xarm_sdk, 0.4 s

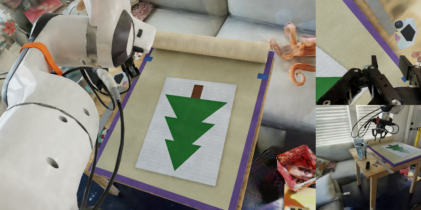R 640 115 112, 14 19 -97, 79 57 22, 40. Camera 151 -179 724, 51 26 -82, 13 -97 -22
arm.set_servo_cartesian([640.1, 114.7, 112.5, 167.0, -4.0, 126.8])
arm.set_gripper_position(384)

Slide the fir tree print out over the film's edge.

arm.set_servo_cartesian([595.4, 97.8, 93.8, 170.0, -15.9, 105.1])
arm.set_gripper_position(387)
